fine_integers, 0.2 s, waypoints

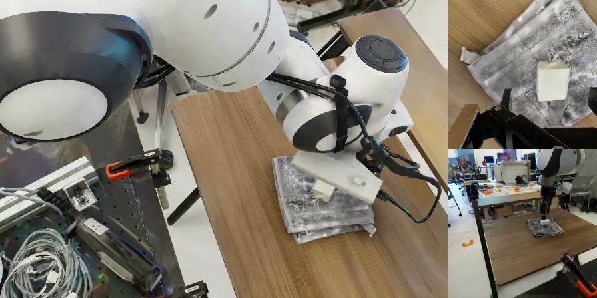R 655 18 75, 2 -1 -100, -69 72 -2, 84. Camera 337 -319 862, 15 50 -85, 96 -29 0
65455,1757,7451,-11594,29042,-283,8393

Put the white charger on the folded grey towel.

63543,2344,14451,-11652,29191,-64,8860
